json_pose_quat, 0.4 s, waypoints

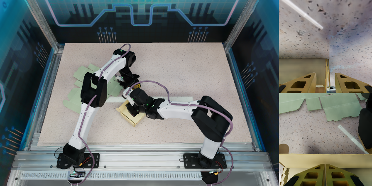R 274 64 69, 46 54 -71, 76 -65 1, 0. L 366 34 42, -36 -37 -86, 73 -68 -1, 23. Camera -167 7 946, 50 0 -86, 0 -100 0
{"right": {"position": [0.274, 0.064, 0.069], "rotation": [0.158, -0.838, -0.389, -0.349], "gripper": 0.000}, "left": {"position": [0.366, 0.034, 0.042], "rotation": [0.102, 0.884, 0.384, -0.247], "gripper": 0.023}}

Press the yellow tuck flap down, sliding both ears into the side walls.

{"right": {"position": [0.274, 0.064, 0.068], "rotation": [0.163, -0.837, -0.389, -0.348]}, "left": {"position": [0.380, 0.059, 0.052], "rotation": [0.119, 0.894, 0.378, -0.208], "gripper": 0.024}}
